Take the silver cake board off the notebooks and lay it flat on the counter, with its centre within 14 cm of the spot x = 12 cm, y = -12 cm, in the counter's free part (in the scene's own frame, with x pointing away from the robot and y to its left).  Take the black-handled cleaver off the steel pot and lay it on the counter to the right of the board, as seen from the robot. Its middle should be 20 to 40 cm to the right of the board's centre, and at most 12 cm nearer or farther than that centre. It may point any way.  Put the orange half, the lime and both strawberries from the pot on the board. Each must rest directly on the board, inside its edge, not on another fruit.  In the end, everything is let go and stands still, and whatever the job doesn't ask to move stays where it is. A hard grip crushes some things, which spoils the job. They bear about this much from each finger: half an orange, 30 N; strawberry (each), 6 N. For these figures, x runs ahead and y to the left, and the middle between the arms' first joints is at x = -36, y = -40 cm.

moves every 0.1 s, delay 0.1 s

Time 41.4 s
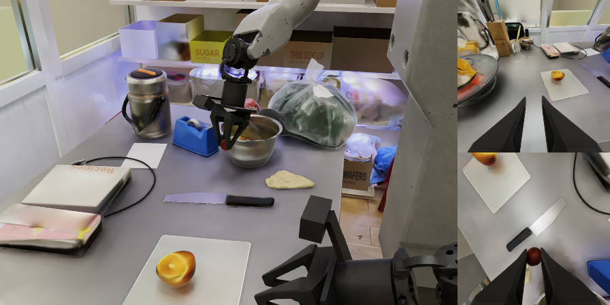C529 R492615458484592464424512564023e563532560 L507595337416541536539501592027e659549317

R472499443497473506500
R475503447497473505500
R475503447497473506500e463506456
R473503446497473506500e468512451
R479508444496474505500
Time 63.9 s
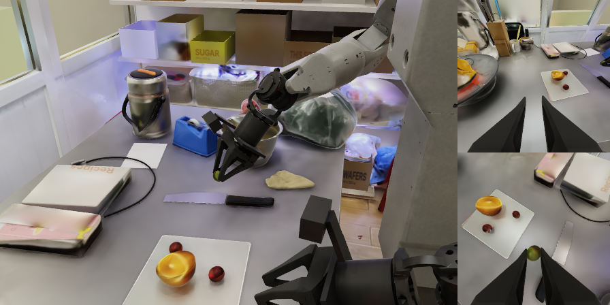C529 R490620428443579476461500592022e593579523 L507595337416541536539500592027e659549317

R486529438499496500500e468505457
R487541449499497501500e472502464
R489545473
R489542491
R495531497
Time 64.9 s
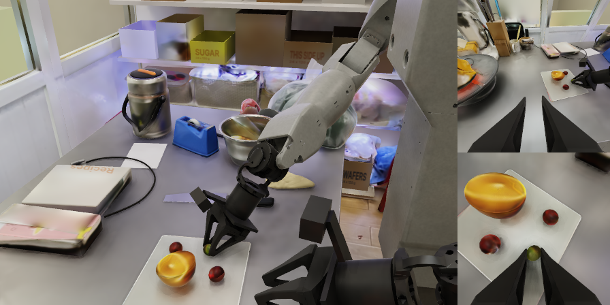C529 R487646407445579473457500590022e583582505 L507595337416541536539500592027e659549317

R497497498
R498498498
hold
hold
hold
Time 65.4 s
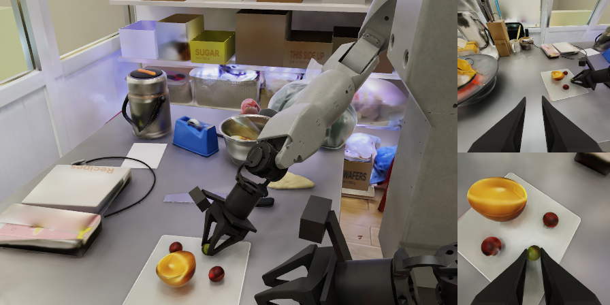C529 R486645407444579473457500590022e582582505 L507595337416541536539500592027e659549317

R500500500500500500523
R500500500500500500523
R500500500500500500515
hold
hold
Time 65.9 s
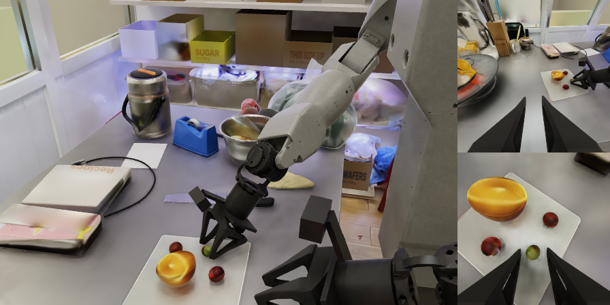C529 R486645407444579473457500590044e582582505 L507595337416541536539500592027e659549317

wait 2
R500489500
R500478500
R502462504499498500500
R504454510499497500500
R509453524500495502500
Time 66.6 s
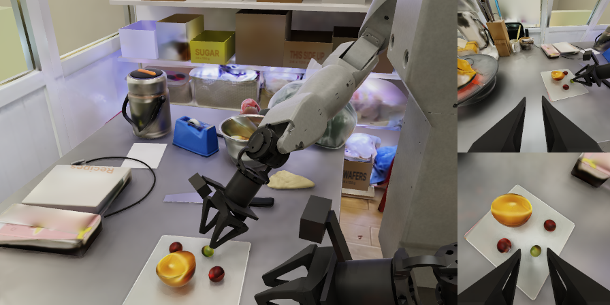C529 R487634406445578471455501589044e582581508 L507595337416541536539500592027e659549317

R512454532499493503500
R514461536499492503500e498477557
R513467537500492503500e495473557
R507473531500493502500
R504479524500496502500
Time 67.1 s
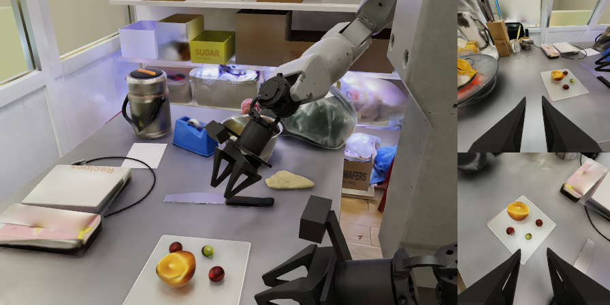C529 R493614419446575462443501582044e582574528 L507595337416541536539500592027e659549317

R504491512
R504498504e497493509
R503501500e496496504
R501500501
R498499504
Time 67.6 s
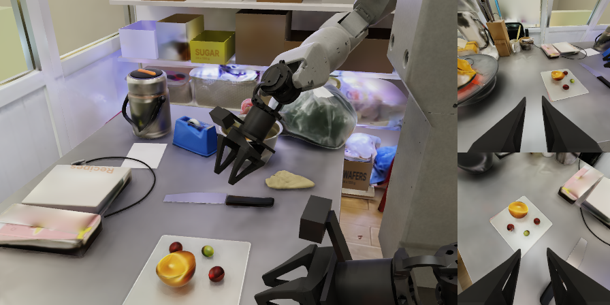C529 R494611422447574460441501581044e582569535 L507595337416541536539500592027e659549317

R499500503
hold
hold
hold
hold
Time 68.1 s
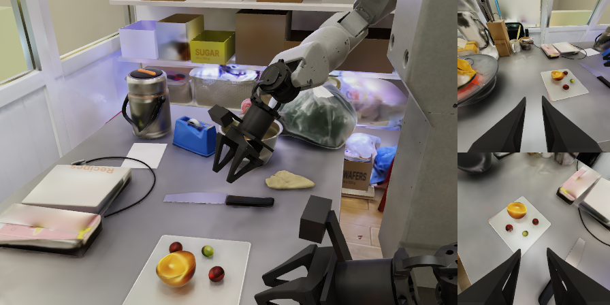C529 R494610423446574460441500581044e582569536 L507595337416541536539500592027e659549317

hold
hold
hold
hold
hold
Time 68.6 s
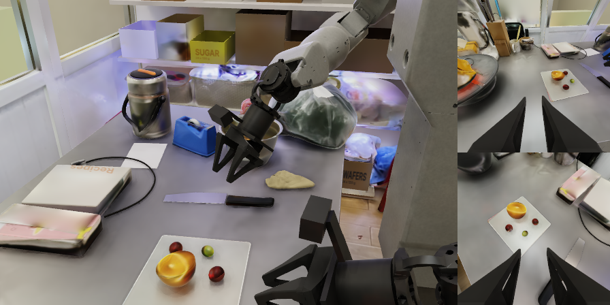C529 R494610423446574461441500581044e582569536 L507595337416541536539500592027e659549317

hold
hold
hold
hold
hold
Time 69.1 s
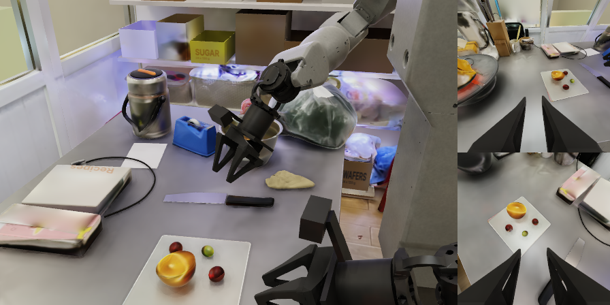C529 R494610423446574461441500581044e582569536 L507595337416541536539500592027e659549317

done
